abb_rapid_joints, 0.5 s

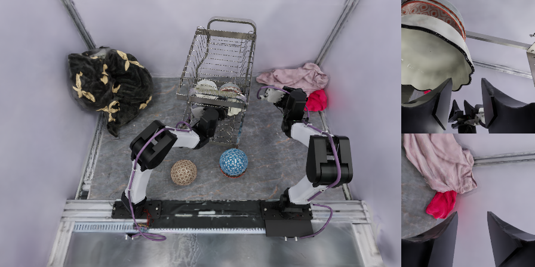R joints -2 93 47 30 11 -74, 472 -385 181, 94 -21 -26, 20 -27 94, 40. L joints -46 121 67 46 -31 -105, 449 -71 161, 96 -25 -13, 17 17 97, 40. Camera -168 16 955, 49 3 -87, 1 -100 -3
T_ROB_R: MoveAbsJ [-2.1,92.9,47.4,29.8,11.3,-74.5], vmax, fine, tool0;
T_ROB_R: g_MoveTo 39.7;
T_ROB_L: MoveAbsJ [-45.8,120.9,66.8,46.1,-30.9,-105.2], vmax, fine, tool0;
T_ROB_L: g_MoveTo 39.6;

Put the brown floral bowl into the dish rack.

T_ROB_R: g_MoveTo 39.8;
T_ROB_L: MoveAbsJ [-50.6,111.9,57.6,51.3,-39.0,-105.0], vmax, fine, tool0;
T_ROB_L: g_MoveTo 39.7;
